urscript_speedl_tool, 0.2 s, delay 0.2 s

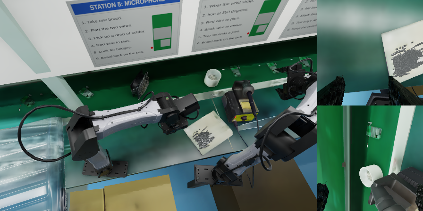R 522 598 450, -9 67 73, 21 73 -65, 89. L 74 693 268, 21 97 12, 93 -23 29, 45. Camera 824, 0 88 48, 100 0 0

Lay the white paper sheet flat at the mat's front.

speedl(in_tool([0.012, 0.028, -0.011, 0.08, -0.03, 0.08]), a=5) # right
rq_move(66) # right
speedl(in_tool([-0.049, 0.047, 0.062, 0.09, 0.02, -0.17]), a=5) # left
rq_move(136) # left
